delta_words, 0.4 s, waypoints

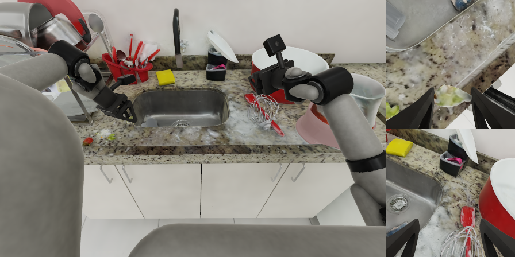R 208 322 544, -28 42 87, 91 -19 38, 66. L -216 427 465, 43 89 11, 77 -30 -56, 40. Base. Camera 532, -1 72 70, 100 2 0

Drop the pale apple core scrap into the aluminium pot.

R left 47 down 6 near 23 tipaway 15 ccw 19 tipright 6 close 2 L right 73 up 30 away 8 tipaway 4 cw 6 tipright 16 close 6 B500500500
